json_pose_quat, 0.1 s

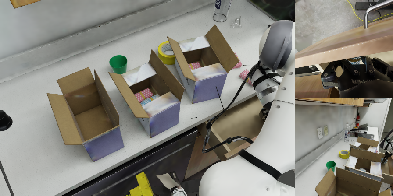R 435 -390 66, 18 -8 -98, -3 100 -9, 64. Camera -76 219 1060, 59 -7 -81, -17 -98 -4
{"arm": {"position": [0.435, -0.390, 0.066], "rotation": [0.091, -0.019, 0.995, -0.042], "gripper": 0.064}}

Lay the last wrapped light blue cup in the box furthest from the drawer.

{"arm": {"position": [0.431, -0.373, 0.167], "rotation": [0.087, -0.014, 0.996, -0.034], "gripper": 0.023}}
